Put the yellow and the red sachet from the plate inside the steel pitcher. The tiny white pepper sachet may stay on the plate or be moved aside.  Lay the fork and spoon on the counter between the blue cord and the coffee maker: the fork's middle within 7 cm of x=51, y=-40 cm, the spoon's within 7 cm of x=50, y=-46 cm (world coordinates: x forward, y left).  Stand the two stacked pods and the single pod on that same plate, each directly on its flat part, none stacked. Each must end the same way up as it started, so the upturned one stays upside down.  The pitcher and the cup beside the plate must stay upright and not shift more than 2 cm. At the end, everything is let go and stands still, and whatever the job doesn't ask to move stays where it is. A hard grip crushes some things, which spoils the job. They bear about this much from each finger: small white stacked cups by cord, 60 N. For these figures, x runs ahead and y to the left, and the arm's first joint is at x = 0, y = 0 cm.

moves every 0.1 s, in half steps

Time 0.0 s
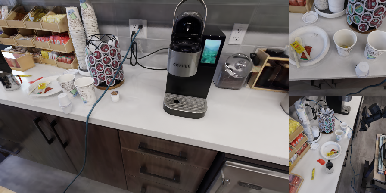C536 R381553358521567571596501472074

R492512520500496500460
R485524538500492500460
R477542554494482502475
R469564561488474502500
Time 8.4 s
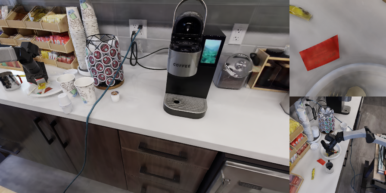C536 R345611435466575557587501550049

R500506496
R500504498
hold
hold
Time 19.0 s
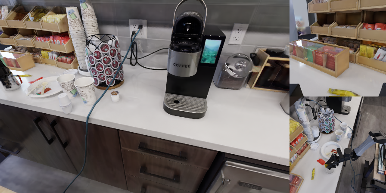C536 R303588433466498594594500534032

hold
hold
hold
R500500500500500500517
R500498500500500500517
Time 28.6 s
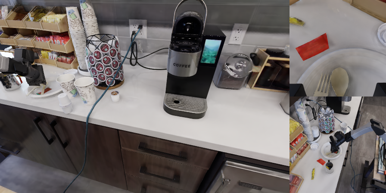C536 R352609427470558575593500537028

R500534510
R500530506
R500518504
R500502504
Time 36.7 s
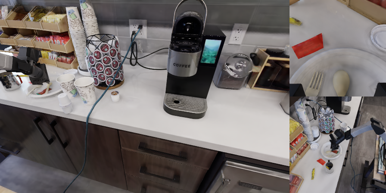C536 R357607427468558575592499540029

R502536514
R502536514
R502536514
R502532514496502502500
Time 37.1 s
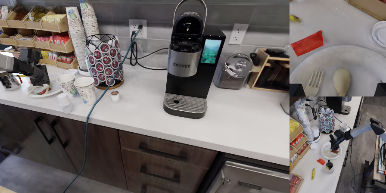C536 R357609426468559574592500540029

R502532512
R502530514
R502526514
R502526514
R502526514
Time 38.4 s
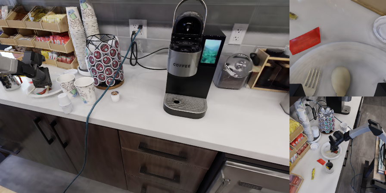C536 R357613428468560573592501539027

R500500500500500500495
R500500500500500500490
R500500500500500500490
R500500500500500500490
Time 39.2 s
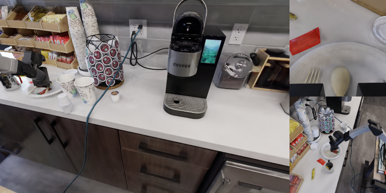C536 R357613428468560574592501539007

R502468504506500500495
R502434510512500498505
R502408512518500498500
R502380514522500498500
R516356508522504498500
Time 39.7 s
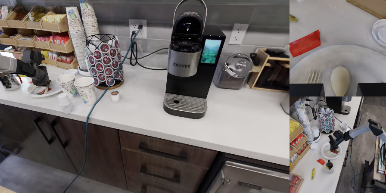C536 R357610428468558575592500539007

R530342501520506498500
R548350489516512498500
R562364483514518498500
R579384473512526498500
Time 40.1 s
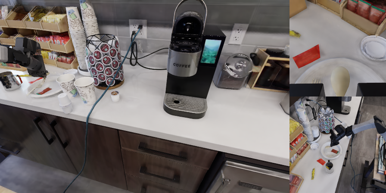C536 R361594427471555578594499535007

R585398468508530498500
R585416458504532498500
R581432450500534500500
R581446444498536500500
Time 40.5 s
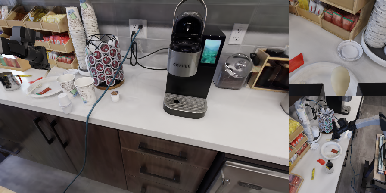C536 R373583424484553583598497521007

R583452442498536500500
R585454442498538500500
R587454442500540500500
R587456442500542500500
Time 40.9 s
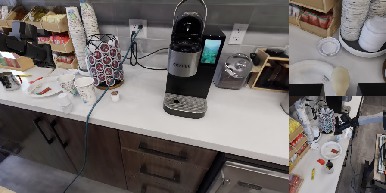C536 R386578419499554584600498503007

R587458440500542500500
R587462438498542500500
R587466436498544500500
R587468436498544500500
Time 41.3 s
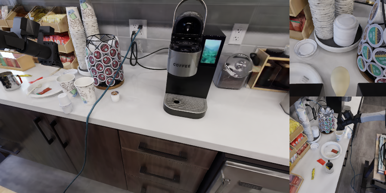C536 R399575413515554582599498483007

R587470436500544502500
R587472436500546502500
R587472436500546502500
R585474436500546500500
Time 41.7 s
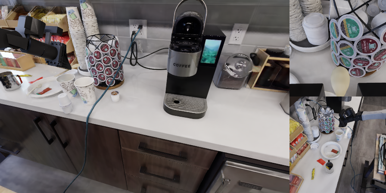C536 R412574406531556576593499463007

R585470440502546500500
R587468442502546498500
R589466444504546498500
R591464448506544496500
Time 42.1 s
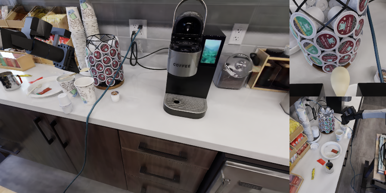C536 R425575399547558567583499444007

R593466452506544498500
R593476452504544498500
R593488454502544500500
R591506454500542500500
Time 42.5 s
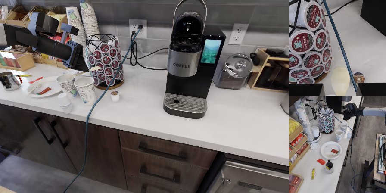C536 R439571393560556557569500428007

R589514454498542502500
R587516454498540502500
R589510454500540500500
R589508454502538500500
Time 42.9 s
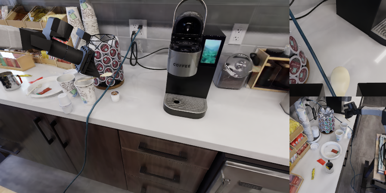C536 R452575388569557544554500416007

R587510454502536500500
R585514454500534500500
R583518456500532500500
R583522458500530500500
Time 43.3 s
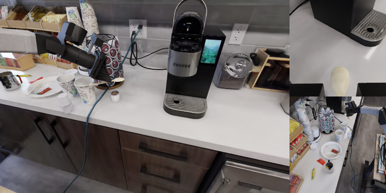C536 R465578383575557533540500408007

R583524456500530500500
R581524456500524500500
R581526458500518500500
R579528457498510500500
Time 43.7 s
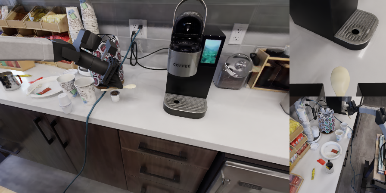C536 R478584378579557524529501404007

R577532459
R573536463
R571538469
R569540471
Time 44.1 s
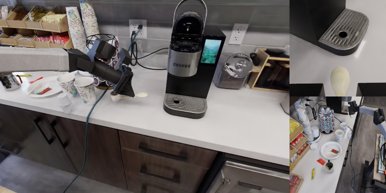C536 R490591372579557520525501403007

R567542473
R563546473
R560550475
R546554479
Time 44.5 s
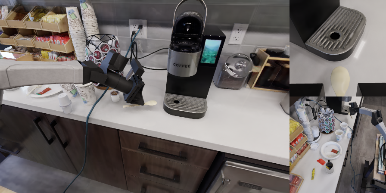C536 R500599368579557521525501403007

R534554483
R518536488
R508530490498496502500
R502526492496496502500
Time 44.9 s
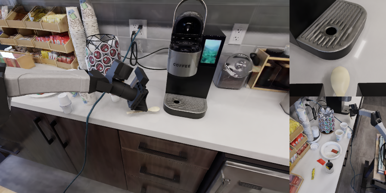C536 R503605368579557522526501403007

R500530490496496504500
R498534486494498506500
R496542486492498508500
R496542484492498508500
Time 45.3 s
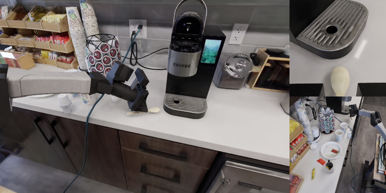C536 R503608368578558522526501403007

R498538484494498506500
R498530486494498506500
R498524486494498504500
R498524486494498504500
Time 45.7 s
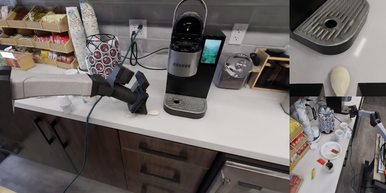C536 R503611367578559521526501403007

R498526486494498504500
R498526486494498504500
R498528486494498506500
R498528484494498506500
R498522486494498504500
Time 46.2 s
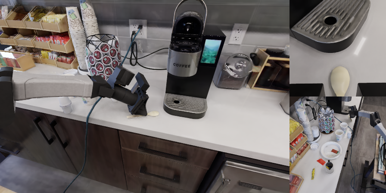C536 R503612367577560521526500403007

R500514486496498504500
R500512486
R500512486
R500510486
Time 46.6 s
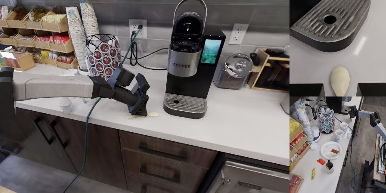C536 R503613367577560521526500404007

R498510490
R496510494
R496508498
R494508500
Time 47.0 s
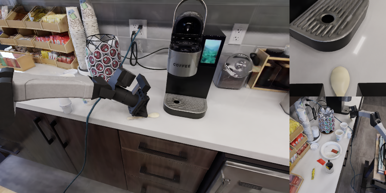C536 R503613366577561521527499404007

R496508500
R496506500
R496506500
R496506500
R498504500
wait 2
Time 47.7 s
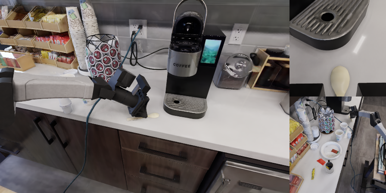C536 R503614365576561521527499404007

R498502500500500500540
R498502500500500500540
R498502500500500500531
R494502506500498502510
